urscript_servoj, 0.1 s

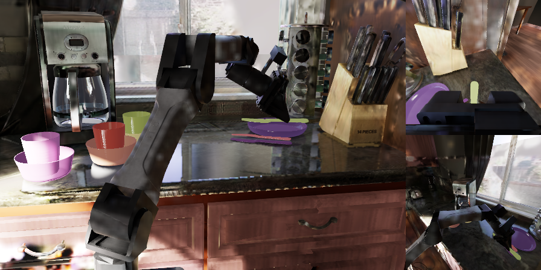R joints -32 140 140 -54 52 58, 425 -396 86, -12 -86 -50, -96 22 -15, 13. Camera -456 -73 298, 96 -11 -27, -12 -99 0
servoj([-0.5568, 2.4460, 2.4414, -0.9468, 0.9125, 1.0134])
rq_move(209)

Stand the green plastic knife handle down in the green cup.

servoj([-0.5559, 2.4462, 2.4527, -0.9540, 0.9220, 1.0103])
rq_move(230)
